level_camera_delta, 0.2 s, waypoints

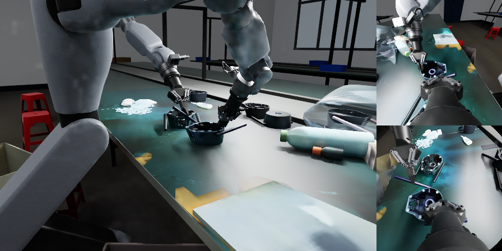R 119 306 1000, -30 84 44, 89 9 45, 7. L -2 246 1005, 35 67 -66, -89 2 -45, 0. Camera 343, 0 28 96, 100 0 0

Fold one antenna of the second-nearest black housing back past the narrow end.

R500500500500500500493 L473536486499500501500
